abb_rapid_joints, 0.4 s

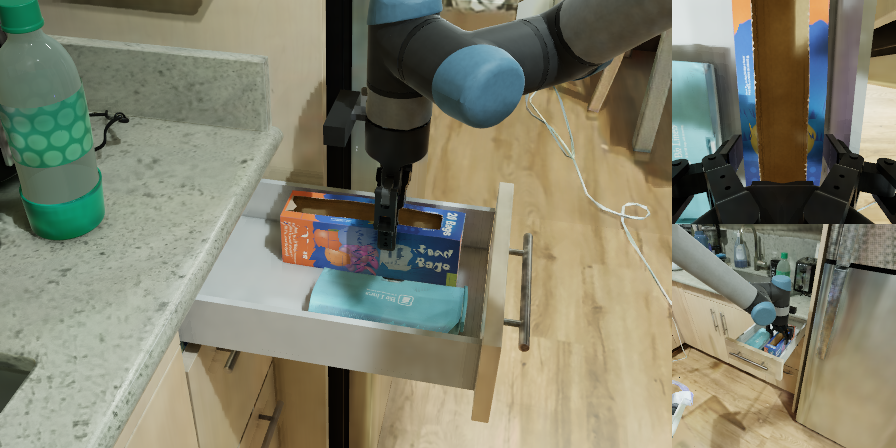R joints -215 -56 99 -133 -90 -47, 586 -251 -65, 0 0 -100, 21 -98 0, 70. Camera 327 478 511, 34 -73 -60, -91 -42 0
MoveAbsJ [-215.4,-55.9,99.1,-133.0,-90.0,-47.4], vmax, fine, tool0;
g_MoveTo 70.1;

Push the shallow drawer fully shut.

MoveAbsJ [-216.6,-62.9,99.4,-127.6,-88.3,-49.0], vmax, fine, tool0;
g_MoveTo 30.0;
